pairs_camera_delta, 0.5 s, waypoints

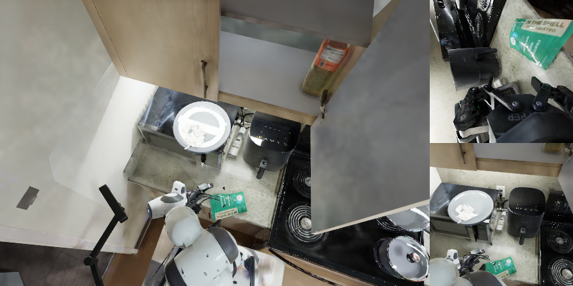R -31 241 1337, 74 -15 66, -46 59 66, 89. Camera 1474, 0 -42 -91

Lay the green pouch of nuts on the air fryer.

position x=+28 y=+161 z=+58 rotation rx=+0.5 ry=+8.0 rz=+13.2 grip=-1
